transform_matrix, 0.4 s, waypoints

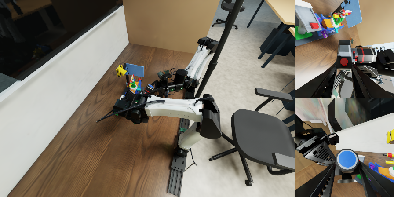R 248 55 254, 82 57 8, 57 -79 -22, 53. L 257 115 239, 10 -86 -50, -35 -51 79, 33. Camera 117 508 782, 19 -59 -79, -95 -31 0
right matrix: 0.062 0.574 0.817 0.248 -0.228 -0.788 0.571 0.055 0.972 -0.222 0.082 0.254; gripper: 0.053
left matrix: 0.932 -0.347 0.104 0.257 -0.093 -0.506 -0.858 0.115 0.350 0.790 -0.504 0.239; gripper: 0.033

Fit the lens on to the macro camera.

right matrix: 0.062 0.583 0.810 0.238 -0.230 -0.781 0.580 0.048 0.971 -0.222 0.086 0.254; gripper: 0.054
left matrix: 0.922 -0.371 0.114 0.258 -0.111 -0.533 -0.839 0.118 0.372 0.760 -0.532 0.234; gripper: 0.019
